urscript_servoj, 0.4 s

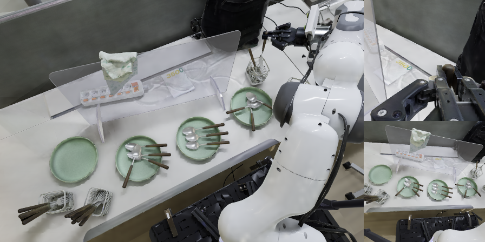R joints -44 52 -19 -71 84 84 56, 599 -449 295, 71 63 -31, 66 -75 0, 15. Camera 138 173 1039, 34 -17 -92, -45 -89 0
servoj([-0.7730, 0.9073, -0.3364, -1.2370, 1.4708, 1.4712, 0.9758])
rq_move(211)

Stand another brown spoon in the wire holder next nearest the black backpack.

servoj([-0.7845, 0.9512, -0.3257, -1.1768, 1.4950, 1.4915, 1.0061])
rq_move(255)
